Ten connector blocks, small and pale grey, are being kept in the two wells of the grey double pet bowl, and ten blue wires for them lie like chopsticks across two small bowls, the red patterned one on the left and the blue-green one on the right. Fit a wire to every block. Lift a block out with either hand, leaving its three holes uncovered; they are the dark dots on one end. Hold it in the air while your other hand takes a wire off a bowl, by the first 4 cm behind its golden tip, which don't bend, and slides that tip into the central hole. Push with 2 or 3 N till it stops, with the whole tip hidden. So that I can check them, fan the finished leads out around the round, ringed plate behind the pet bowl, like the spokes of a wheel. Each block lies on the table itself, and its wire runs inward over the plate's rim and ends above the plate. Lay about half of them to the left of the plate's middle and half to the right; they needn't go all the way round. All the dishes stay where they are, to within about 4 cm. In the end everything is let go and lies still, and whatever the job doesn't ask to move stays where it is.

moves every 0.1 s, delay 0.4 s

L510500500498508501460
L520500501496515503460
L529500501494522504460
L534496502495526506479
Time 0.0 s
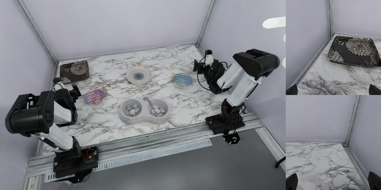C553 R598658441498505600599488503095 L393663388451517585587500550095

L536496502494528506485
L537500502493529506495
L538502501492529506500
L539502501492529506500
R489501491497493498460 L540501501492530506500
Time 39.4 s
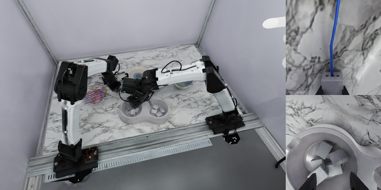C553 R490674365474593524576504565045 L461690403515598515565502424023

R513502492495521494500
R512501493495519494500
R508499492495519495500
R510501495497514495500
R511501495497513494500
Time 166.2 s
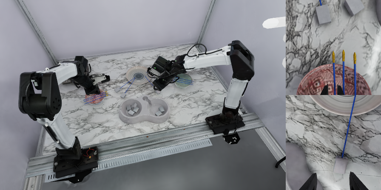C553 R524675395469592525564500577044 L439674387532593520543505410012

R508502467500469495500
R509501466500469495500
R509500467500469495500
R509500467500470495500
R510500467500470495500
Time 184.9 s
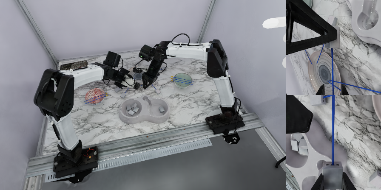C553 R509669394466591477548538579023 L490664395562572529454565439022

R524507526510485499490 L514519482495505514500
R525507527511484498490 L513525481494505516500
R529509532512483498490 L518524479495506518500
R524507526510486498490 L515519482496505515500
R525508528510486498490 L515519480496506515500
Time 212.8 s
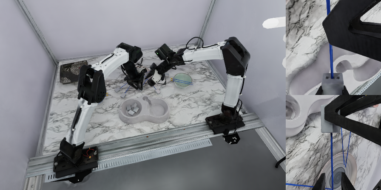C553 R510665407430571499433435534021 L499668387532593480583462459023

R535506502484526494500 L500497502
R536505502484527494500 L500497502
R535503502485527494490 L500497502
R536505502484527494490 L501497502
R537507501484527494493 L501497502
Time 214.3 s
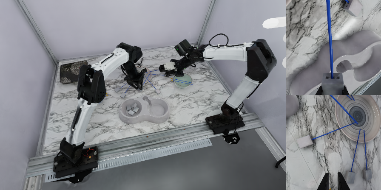C553 R541665413446582517484470594012 L499668388532593482583463458023

R527509494489518495500 L486527519513487508490
R524507494490516495500 L492528517512488508490
R522507494491515496500 L492530511510488508490
R522507494492514496500 L494526509509489508490
R519509493492511496500 L497520508506493506490
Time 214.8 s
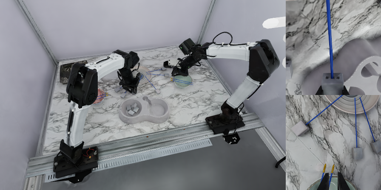C553 R551667414454587518508484598012 L490675388521598497592479467023

R516511492493510495500 L500516506503495504490
R514512492493508495500 L500515504501497503490
R513514492493508495500 L498518502499498503490
R513516492492507494500 L498521500497499503490
R514519492491507494500 L498524499496499504490
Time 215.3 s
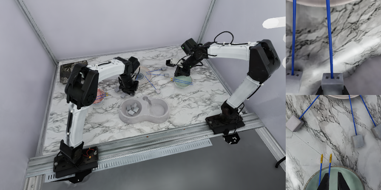C553 R555668415458589518521490597012 L488683390514599508596488475023

R513519491492506494500 L498524498496499504490
R512515491493505495500 L498524498496499504490
R510512491495503495500 L498524498496499504490
R510511491495503495500 L498524498496499503490
R510511491495503495500 L498524498496499503490
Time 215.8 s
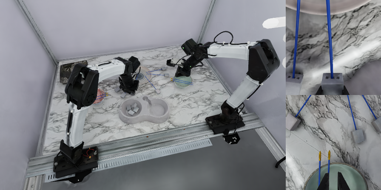C553 R557670415460590517526494596012 L488683391514599509596489476023

R510511491495503495500 L498521498496499503490
R508510492496502496500 L499514498498500502490
R506508494497501497500 L500505499
R503505496
hold
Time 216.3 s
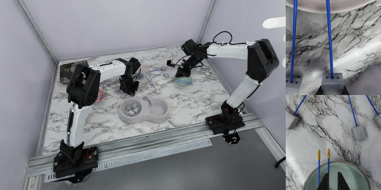C553 R558671415462591516528495596012 L488687391512599507597490477023

L499499499
L499499499
L499499499
L499499498
L499499498
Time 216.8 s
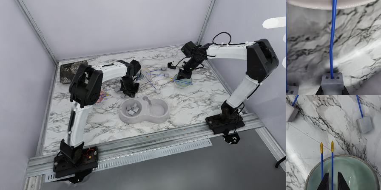C553 R559673413465593513529497596012 L488689391511599507597491477023

L499499499
L499499499
L499499499
L499499499
L499499499
L499499499
L499499499
L499499499
L499499499
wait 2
L499499499499500501522
L499499499499500501522
L499499499499500501519
hold
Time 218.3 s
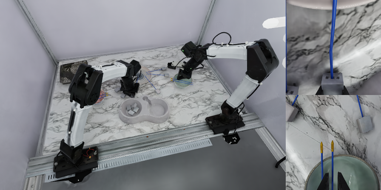C553 R559673413465593513529497596012 L488689391511599507597491477023

L501484502504500498500
L501469503507500496500
L501460503509503495500
L501454504510507495500
L501465501509515497500
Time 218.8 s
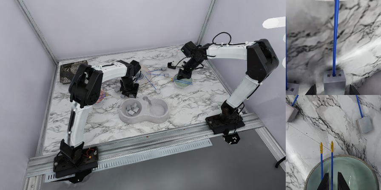C553 R559673413465593514529497596012 L487689390510599505597491477044

L500480497506521501500
L500491494504526504500
L499495493503528505500
L499495493504530505500
L500494493505531504500
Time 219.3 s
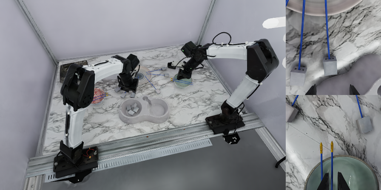C553 R559673413465593514529497596012 L488676391516598514594489468044

L501493492506531504500
L500493491506531504500
L500493491505531504500
L501494491505531503500
L500495491505531503500
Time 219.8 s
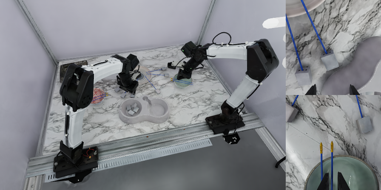C553 R559673413465593514529497596012 L486676388514598511580495440044

L500497490505531504500
L501496491505532504500
L501496492505532504500
L500496491505532504500
L499497491505531504500
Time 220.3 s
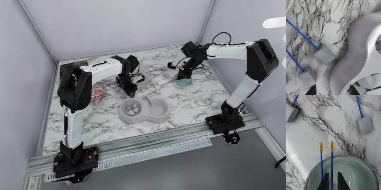C553 R559673413465593514529497596012 L484676384513599510555501417044

L499497491505531504500
L500496492505531503500
L501497492505531503500
L501497492505531503500
L502497492505531503500
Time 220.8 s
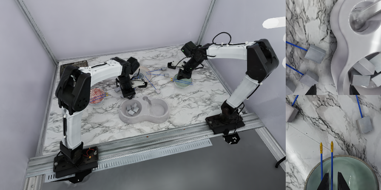C553 R559673413465593514529497596012 L483676381511599509523507403044

L502497493505531503500
L502497494506531503500
L502498494506531503500
L502498494506531503500
L503497495506532502500
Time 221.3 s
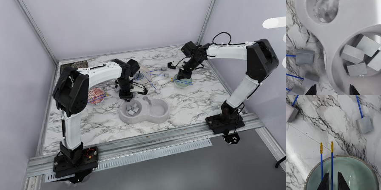C553 R559673413465593514529497596012 L482676377509599508488509401044

L503497496506532502500
L503498496506531502500
L503498496506531502500
L504499496506531502500
L503498496506531502500
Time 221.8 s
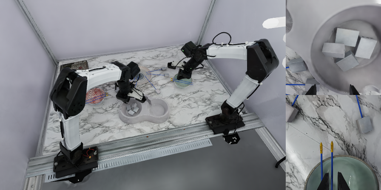C553 R559673413465593514529497596012 L481676373507599508455510411044

L503498496506531503500
L504498498505523502500
L504498501504516500500
L505499503503509499500
L504499503503505499500
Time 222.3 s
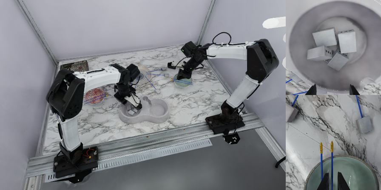C553 R559673413465593514529497596012 L479676371506599509427510432044

L504498503502503498500
L504498502502502498500
L503498502
L503499501
L502500500
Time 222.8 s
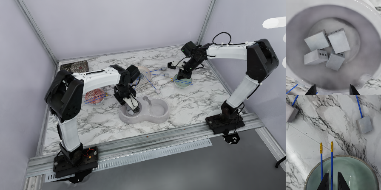C553 R559673413465593514529497596012 L480676370506599510419511442044

hold
hold
hold
hold
hold
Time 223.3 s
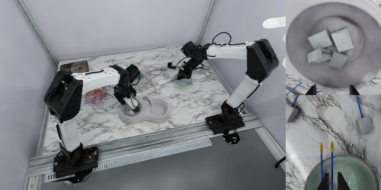C553 R559673413465593514529497596012 L480676371507599512419513443044

L501500495496504498500
L501500491494508496500
L501500489493510496500
L500500487492510496500
L499500487491510496500
L497501486490510497500
L495501487491509497500
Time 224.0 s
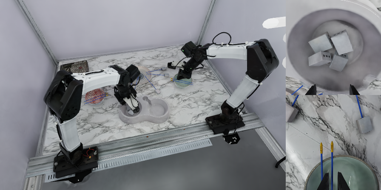C553 R559673413465593514529497596012 L482676370511599509416514448044

L495501490493506498500
L495501492494504499500
L495501494495502500500
L494501495496500501500
L494501496496500501500
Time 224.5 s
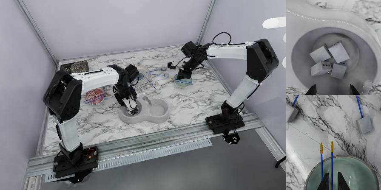C553 R559673413465593514529497596012 L483676367517599501411516457044

L494501497497499501500
L494501497497499501500
L496501498
L498501499
hold
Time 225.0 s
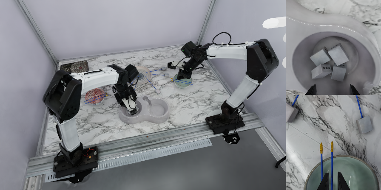C553 R559673413465593514529497596012 L483676366517598499410515459044

hold
hold
hold
L502501500499493500500
L503501498499485500500
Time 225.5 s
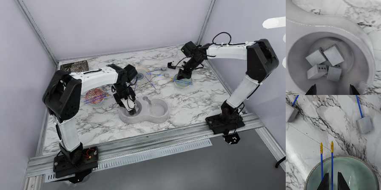C553 R559673413465593514529497596012 L482676365517599497411514457044

L504501497498478500500
L504501497497473500500
L503500497497471500500
L503499497498470499500
L503499496498469499500
L505498497499469499500
L507497500500469498511
L507497501501469499511
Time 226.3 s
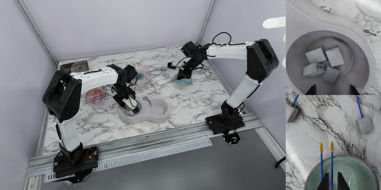C553 R559673413465593514529497596012 L481676364516599497426510434044

L506498501501469499507
L505498501501469499500
L505498502501469499500
L505497502501469499500
L505497503501469499500
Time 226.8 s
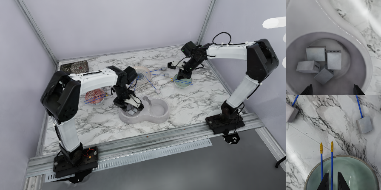C553 R559673413465593514529497596012 L482677362516599498452506412054

L505497503502469499500
L505498503502469499500
L505498503502469499500
L506497503502469499500
L506497503502469499500
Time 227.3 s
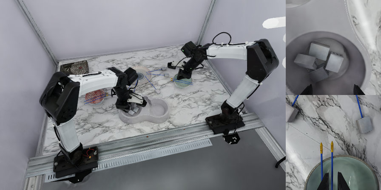C553 R559673413465593514529497596012 L482676361516599500484502401054

L506497503502469499500
L505497503502469499500
L505497504502469499500
L504497504502469500500
L505497504502469500500
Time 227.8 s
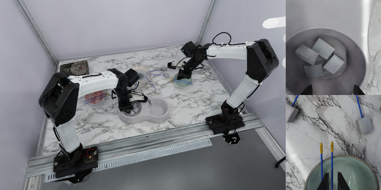C553 R559673413465593514529497596012 L483677359514599502518499402054

L505497503502469500500
L505497503502469499500
L504497503502469499500
L504497503502469500500
L504497503502469500500
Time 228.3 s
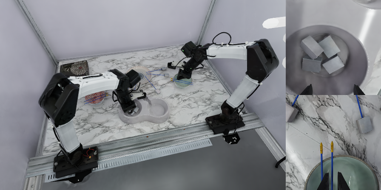C553 R559673413465593514529497596012 L484677359512599504550497413054

L504497502502469500500
L503497502501469500500
L503497502501469500500
L502497502501469500500
L502497502502477501500
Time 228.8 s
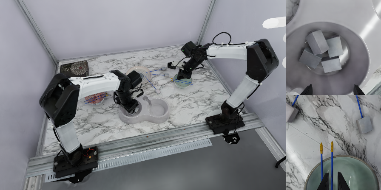C553 R559673413465593514529497596012 L485677358510599505576495435054

L502497503503484501500
L502497504504491501500
L502496505504495501500
L502496505504497501500
L502496505504498501500
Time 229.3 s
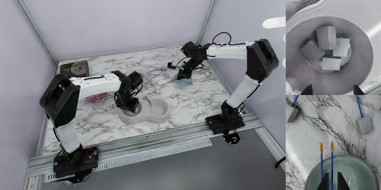C553 R559673413465593514529497596012 L485677357508600505592494460054

L503496505504499501500
L503496504503499500500
L503496504
L503497504
L503497504
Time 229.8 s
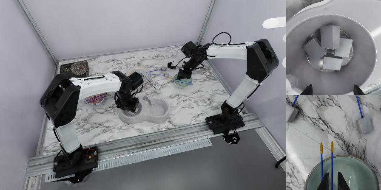C553 R559673413465593514529497596012 L485677357506600506593496464054

L503497503
L502498502
L501499502
hold
hold
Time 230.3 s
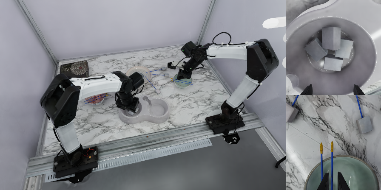C553 R559673413465593514529497596012 L485676358506600508593497465054

L500509501498500501492
L500519502496500504492
L500527501494500506494
L500536500492500508500
L498532498493500507500
L497522498495500505500
L498512499497500503500
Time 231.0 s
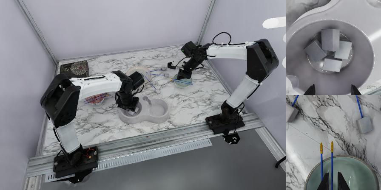C553 R559673413465593514529497596012 L486677359506600507593497465047

L498509499498500502500
L498510499498500502500
L497510498497500502500
L497510498497500502500
L497509498497500502500
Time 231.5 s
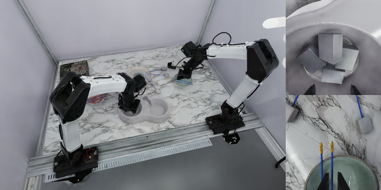C553 R559673413465593514529497596012 L486682359502600503594500465047

L498509498497501502500
L499510498497501502500
L499511499497500503500
L500512499497500503500
L501507500
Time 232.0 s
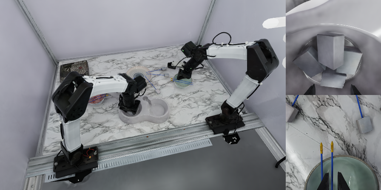C553 R559673413465593514529497596012 L486685358500600501594501465047

L501503500
hold
hold
hold
hold
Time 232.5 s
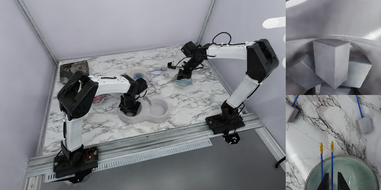C553 R559673413465593514529497596012 L486689358497600499594503465046

L499500498499500500471
L499500498499500500471
L499499498499500500481
L499499499500501500485
L499499499500501500485
L499499499500500500485
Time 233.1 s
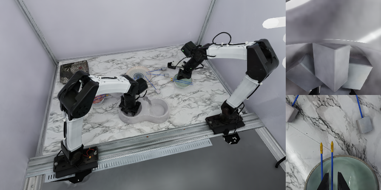C553 R559673413465593514529497596012 L486689358497600498594503465033

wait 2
L499486499503500497490
L500472500507500494490
L500455500511500490490
L499443500513500487490
L498448499512500488490
L497460497509500491490
L494482495504500496490
L493496495
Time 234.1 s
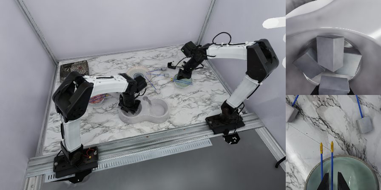C553 R559673413465593514529497596012 L487680359504600506594498465033

L494502495
L495501496
L495501496
L495501497
L496500497
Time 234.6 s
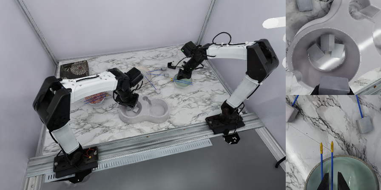C553 R559673413465593514529497596012 L487669360513598514593493464033

L498497500
L500497501
L500498501
hold
hold
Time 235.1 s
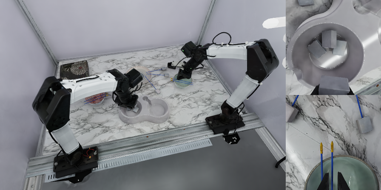C553 R559673413465593514529497596012 L486670358512598513593494464033

hold
L486505502502493500490
L472509503504487500490
L459509504505481500490
L457504509508477500490
L470500512509481499490
L470501512509480499490
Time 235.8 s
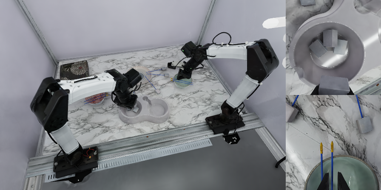C553 R559673413465593514529497596012 L482672357511599513594494467033

L467503511508479499490
L470503510507481500490
L469508511508480500490
L470513512509479500490
L474515510507482500490
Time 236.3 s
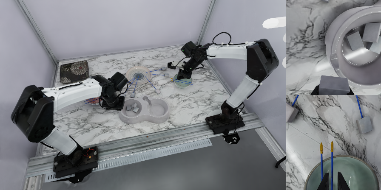C553 R559673413465593514529497596012 L467673358506597521599496489033

L482523511508480500490
L493529513510480500490
L498528512509483499490
L500529512503487502490
L504528513499492504490
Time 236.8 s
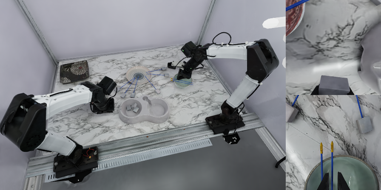C553 R559673413465593514529497596012 L454678358500596527599497511033

L505522511498495504490
L505512510500496503490
L506500511503497501490
L505501509502498501490
L505501508
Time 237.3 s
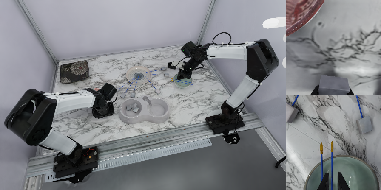C553 R559673413465593514529497596012 L452690359492596525597502524033

L505500508
L504500507502499501518
L504501506501499501518
L503500505501499500516
L503499505
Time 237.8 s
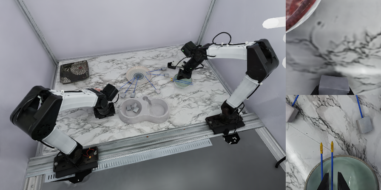C553 R559673413465593514529497596012 L452690360492596527597501525033

L501499503
L501499502
hold
hold
hold
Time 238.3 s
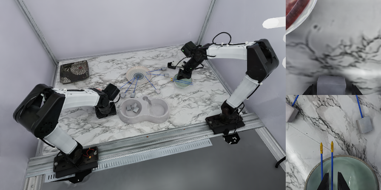C553 R559673413465593514529497596012 L453691361491596527596502526049

L500483501506500497500
L500468502512500493500
L499466502513506493500
L497472498510511496500
L494492493503518502500
L494506490498523506500
L494508490496527507500
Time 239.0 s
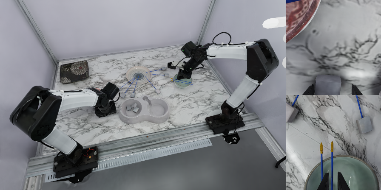C553 R559673413465593514529497596012 L455683364497593537596493526049

L497505491497529506500
L499504492497530506500
L500503492497531505500
L500503492498531505500
L499502493498531505500
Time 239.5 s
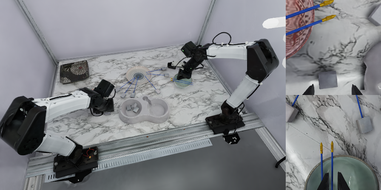C553 R559673413465593514529497596012 L454680364502592540600496504049

L500502493498532505500
L500502493498532505500
L501501493497532504500
L501501494497532504500
L501501494497531504500
